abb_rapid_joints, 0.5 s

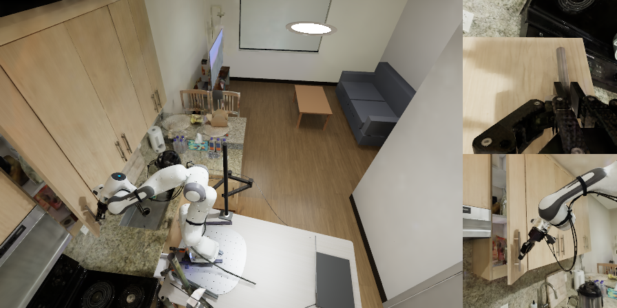R joints 32 -29 -23 -144 12 150 -37, 520 105 710, 49 36 -79, -60 80 0, 13. Camera -386 570 1858, 17 -70 -69, -97 -23 0
MoveAbsJ [31.5,-29.2,-23.4,-144.5,12.3,150.4,-37.0], vmax, fine, tool0;
g_MoveTo 12.5;

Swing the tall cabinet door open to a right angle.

MoveAbsJ [28.8,-39.6,-33.4,-147.8,9.7,140.6,-51.6], vmax, fine, tool0;
g_MoveTo 0.0;
